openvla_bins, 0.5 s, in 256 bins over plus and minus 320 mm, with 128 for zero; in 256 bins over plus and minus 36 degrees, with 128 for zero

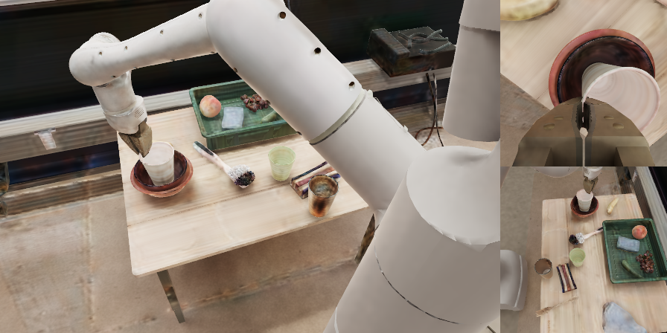R -281 -39 912, 14 73 67, 90 20 -40, 8. Camera 754, 0 -69 -72

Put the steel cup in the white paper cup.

128 125 124 128 128 128 127
